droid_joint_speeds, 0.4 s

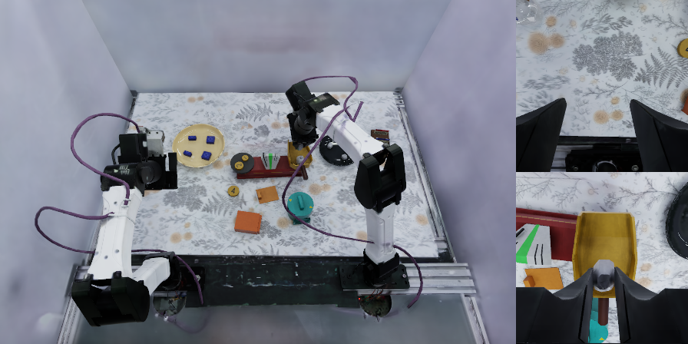R joints 27 118 107 -57 6 17, 411 -102 135, 38 7 -92, 16 -99 -1, 20. L joints 4 61 60 -55 3 4, 244 318 193, 57 0 -82, 0 -100 0, 68. Camera -174 26 968, 50 1 -87, -1 -100 -2

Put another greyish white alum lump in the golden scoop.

[0.00, -0.03, -0.26, 0.25, 0.00, -0.01, 1.00, 0.00, 0.00, 0.00, 0.00, 0.00, 0.00, 0.25]
